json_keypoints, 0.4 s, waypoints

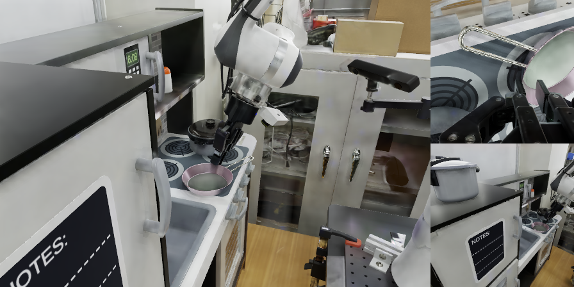R 480 -159 40, 33 32 -89, 10 92 37, 20. Camera 256 541 464, 28 -84 -46, -95 -31 0
{"arm": {"points": [439.7, -197.3, 146.1, 477.7, -177.6, 32.3, 481.8, -140.8, 46.9]}}

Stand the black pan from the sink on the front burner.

{"arm": {"points": [401.3, -204.2, 226.8, 435.9, -208.0, 103.9, 445.9, -127.3, 135.1]}}
